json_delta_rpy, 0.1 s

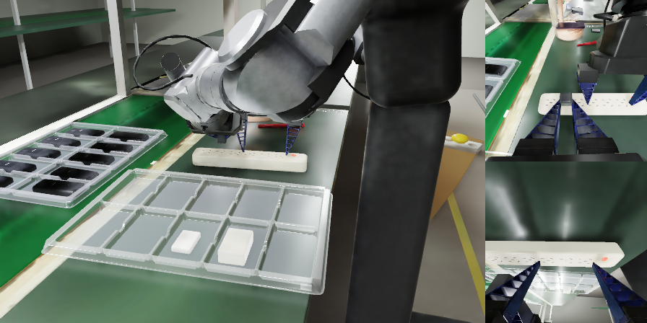R 239 -74 42, -3 38 -93, -100 -9 -1, 103. L 341 -47 80, 11 -82 -57, -99 -14 0, 22. Camera 26 876 419, 25 -89 -39, -96 -27 0

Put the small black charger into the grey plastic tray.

{"right": {"position": {"x": 0.3, "y": 0.6, "z": 2.5}, "rotation": {"roll": 0.1, "pitch": -0.1, "yaw": 0.0}}, "left": {"position": {"x": 0.2, "y": 4.7, "z": 1.6}, "rotation": {"roll": 0.5, "pitch": -0.1, "yaw": 0.0}, "grip": 0.07}}
